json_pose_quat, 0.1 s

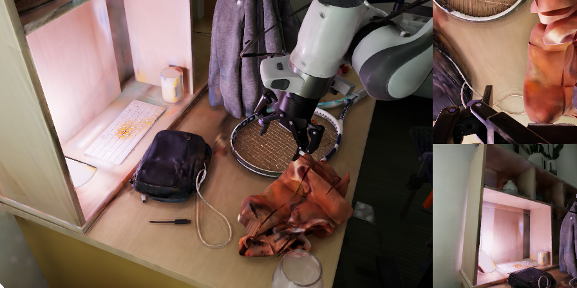R 561 54 195, 19 -6 -98, -76 62 -19, 86. Camera 648 722 761, 5 -76 -65, -100 -7 0
{"arm": {"position": [0.561, 0.054, 0.195], "rotation": [0.074, -0.430, 0.897, -0.069], "gripper": 0.086}}

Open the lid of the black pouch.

{"arm": {"position": [0.604, 0.038, 0.185], "rotation": [0.098, -0.526, 0.839, -0.102]}}
